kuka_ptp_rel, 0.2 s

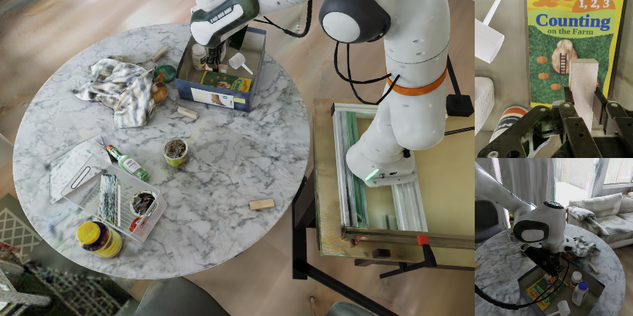R joints -3 24 -28 -115 18 136 -33, 521 -294 120, -1 2 -100, 16 99 2, 25. Camera 395 498 992, 3 -45 -89, -100 -7 0

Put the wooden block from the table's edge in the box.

PTP_REL {A1 -0.94, A2 2.28, A3 1.32, A4 0.09, A5 1.43, A6 2.11, A7 -0.88}
GRIP(0.0)
